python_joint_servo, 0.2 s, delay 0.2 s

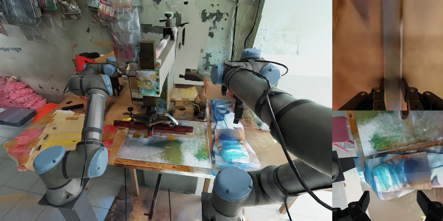R joints -76 -66 -119 -87 89 -66, 334 -409 241, 0 0 -100, 98 -17 0, 88. L joints -75 -156 -30 -85 91 12, 875 457 14, -1 0 -100, 6 -100 0, 34. Camera -392 -178 740, 82 13 -55, 15 -99 0
right.servo_j([-1.335, -1.146, -2.078, -1.513, 1.554, -1.160])
right.gripper.move(0.088)
left.servo_j([-1.305, -2.723, -0.528, -1.488, 1.592, 0.211])
left.gripper.move(0.034)

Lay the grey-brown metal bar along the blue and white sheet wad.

right.servo_j([-1.303, -1.119, -2.061, -1.537, 1.589, -1.117])
left.servo_j([-1.305, -2.718, -0.510, -1.511, 1.592, 0.211])
left.gripper.move(0.000)
